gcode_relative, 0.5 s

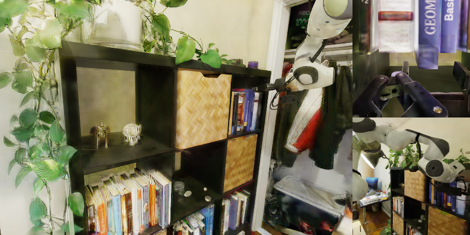R 605 -317 -117, 98 0 -22, 0 100 0, 65. Camera 79 696 -103, 77 -61 -19, -62 -79 3

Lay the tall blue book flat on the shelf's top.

G91 G1 X16.0 Y0.1 Z-3.9 A0.1 B0.1 C0.1 S63.9
